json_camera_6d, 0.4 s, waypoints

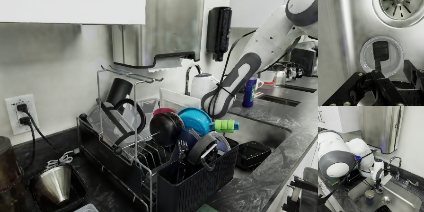R 165 192 993, -3 92 40, 65 32 -69, 41. Camera 594, 0 -94 -34
{"arm": {"position": [0.165, 0.192, 0.993], "rotation": [0.759, -0.237, 0.607, 0.651, 0.323, -0.687], "gripper": 0.041}}

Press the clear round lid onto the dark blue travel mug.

{"arm": {"position": [0.159, 0.209, 1.010], "rotation": [0.706, -0.284, 0.649, 0.709, 0.288, -0.644], "gripper": 0.041}}
